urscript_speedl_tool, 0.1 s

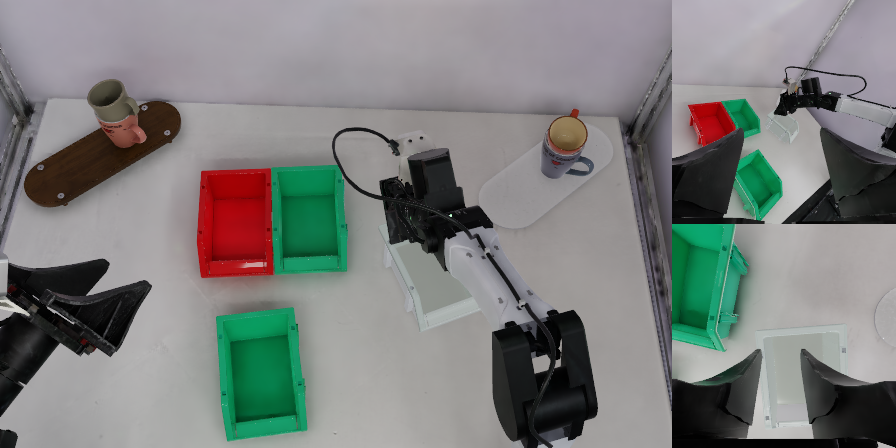R 111 1072 645, -22 71 67, 96 2 29, 42. L -249 783 395, 55 -14 82, 70 -47 -54, 83. Camera 1196, 0 86 51, 100 0 0

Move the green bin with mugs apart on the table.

speedl(in_tool([0.054, -0.125, 0.061, -0.16, 0.09, 0.16]), a=5) # right
rq_move(126) # right
speedl(in_tool([0.000, 0.000, 0.000, 0.00, 0.00, 0.00]), a=5) # left
rq_move(0) # left
